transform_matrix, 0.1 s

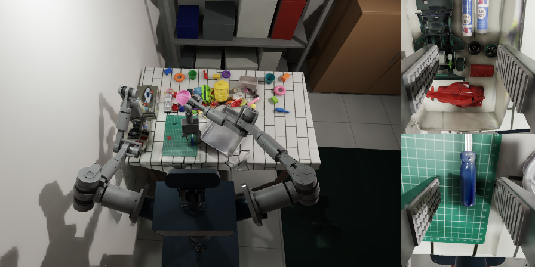R 445 44 56, -1 0 -100, 5 -100 0, 47. L 530 375 104, 1 1 -100, -10 -99 -1, 49. Camera -200 -37 1321, 47 2 -88, 0 -100 -2
right matrix: 0.999 0.050 -0.007 0.445 0.050 -0.999 -0.004 0.044 -0.007 0.003 -1.000 0.056; gripper: 0.047
left matrix: 0.995 -0.101 0.008 0.530 -0.101 -0.995 0.010 0.375 0.007 -0.011 -1.000 0.104; gripper: 0.049

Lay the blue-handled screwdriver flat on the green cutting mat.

right matrix: 0.999 0.051 0.001 0.446 0.051 -0.999 -0.003 0.044 0.001 0.003 -1.000 0.070; gripper: 0.050
left matrix: 0.995 -0.101 0.008 0.530 -0.101 -0.995 0.011 0.375 0.006 -0.012 -1.000 0.104; gripper: 0.050
